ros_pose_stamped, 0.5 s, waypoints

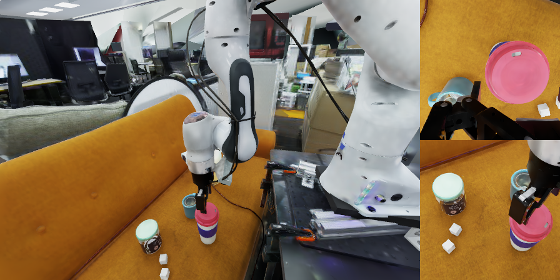R 420 8 225, -5 0 -100, -7 100 1, 89. Camera 279 424 732, 24 -85 -48, -97 -25 -4
pose: {position: {x: 0.4200, y: 0.0077, z: 0.2247}, orientation: {x: 0.033, y: -0.999, z: -0.003, w: 0.026}}
gripper: {position: 0.0888}

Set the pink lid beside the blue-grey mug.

pose: {position: {x: 0.4193, y: 0.0151, z: 0.2049}, orientation: {x: 0.030, y: -0.999, z: 0.025, w: -0.006}}
gripper: {position: 0.0890}
